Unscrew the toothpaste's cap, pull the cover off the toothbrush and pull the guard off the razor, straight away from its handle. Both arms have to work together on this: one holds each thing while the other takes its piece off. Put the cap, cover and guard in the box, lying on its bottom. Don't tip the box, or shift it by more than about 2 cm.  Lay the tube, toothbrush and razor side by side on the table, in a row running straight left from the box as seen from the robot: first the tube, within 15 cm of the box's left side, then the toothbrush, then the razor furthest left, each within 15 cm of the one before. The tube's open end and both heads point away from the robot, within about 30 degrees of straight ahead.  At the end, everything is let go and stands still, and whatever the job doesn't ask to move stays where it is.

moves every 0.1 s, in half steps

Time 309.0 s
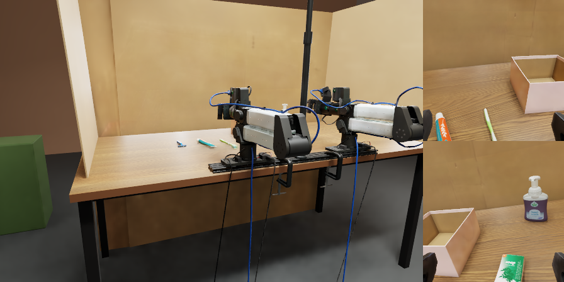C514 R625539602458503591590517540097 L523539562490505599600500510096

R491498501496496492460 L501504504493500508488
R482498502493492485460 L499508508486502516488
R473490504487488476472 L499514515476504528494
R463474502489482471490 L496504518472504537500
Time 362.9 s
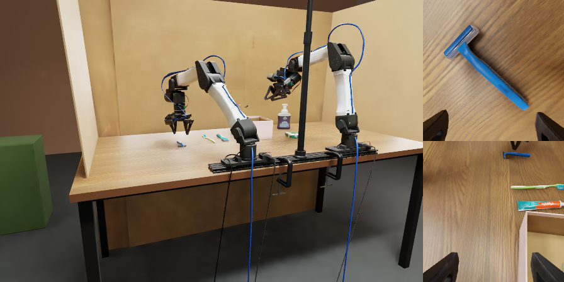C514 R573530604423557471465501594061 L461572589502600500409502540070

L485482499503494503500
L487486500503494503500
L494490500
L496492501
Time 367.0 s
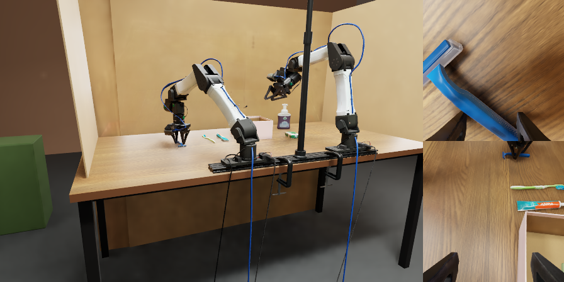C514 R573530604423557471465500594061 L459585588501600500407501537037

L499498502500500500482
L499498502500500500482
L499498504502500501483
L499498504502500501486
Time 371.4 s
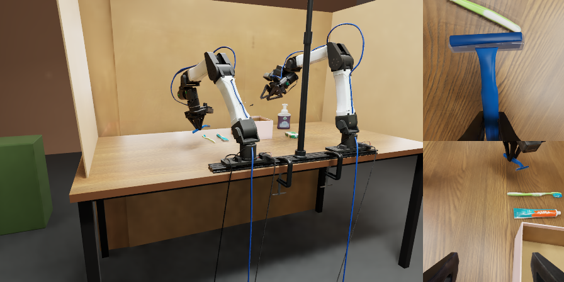C514 R567529603422556472464497593061 L487567587520598504568489428011

R470526481491500495500 L580456507519520481490
R467532480489500494500 L588458503520520479490
R460536476488498492500 L600454505520524477490
R470540477486498491500 L580458507519518483490
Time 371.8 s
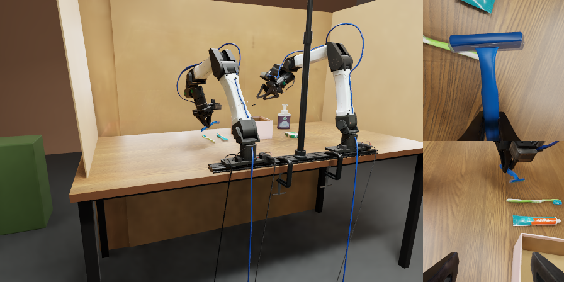C514 R562529601422556472464496593061 L498563587528596507560488421011

R469544481486498491500 L580456508521518482490
R464544483488498492500 L585458504522520480490
R457546479488498492500 L598454504523522476490
R468542483488498492500 L578458506521518482490
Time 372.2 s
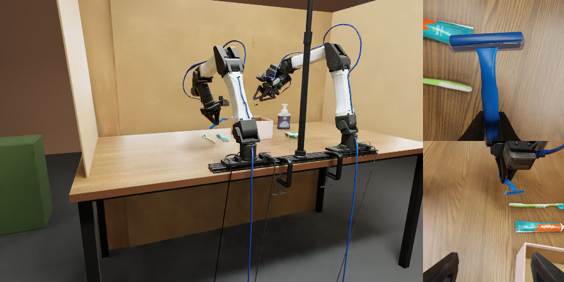C514 R557530600422556470462497593061 L509560587536593510552489415011

R468542483489500490500 L580458507522518480490
R467542484491500490500 L581460505522518480490
R462542482490498492500 L582460501522518480490
R466540482490498492500 L580460502521516482490
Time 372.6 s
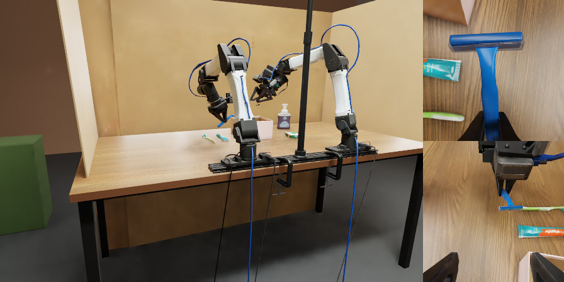C514 R553532598423556469462498592061 L519557588543589513544492411011

R475536487490500492500 L557464501518512485490
R478532490492500493500 L549466500515510486490
R478530490492500493500 L545470499515510486490
R478532490494498494500 L547472499515510488490
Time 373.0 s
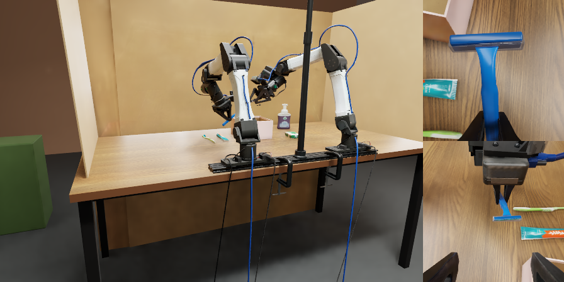C514 R551533597424556468462501593061 L524555588547587515540494409011

R478530490494498494500 L543470498513508487490
R477526492495498496500 L539470499512508489490
R477524492495498496500 L537472498512506489490
R477526492495498496500 L539474499512508489490
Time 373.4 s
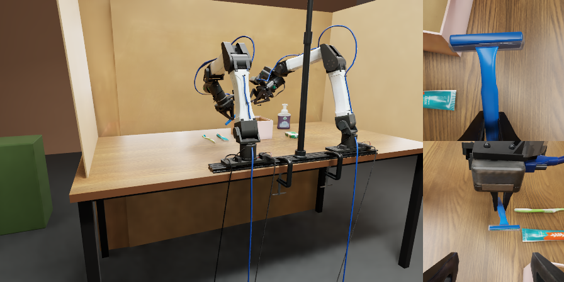C514 R550534596424556468462501592061 L527554588549586516538496408011

R479526493495498496500 L539474497512508489490
R481526493495498496500 L533474497510506491490
R483526494496498494500 L525476496510504491490
R485524495496498494500 L520476496509504493490
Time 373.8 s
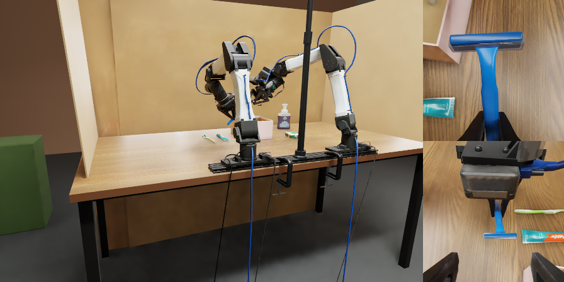C514 R549534596424556468461501592061 L529554589550585516536496407011

R486524493495498496500 L518478496509502493490
R488526492495498496500 L518478496509502493490
R488526492496498494500 L518478496506502494490
R492524493496500494500 L515480499506502494490
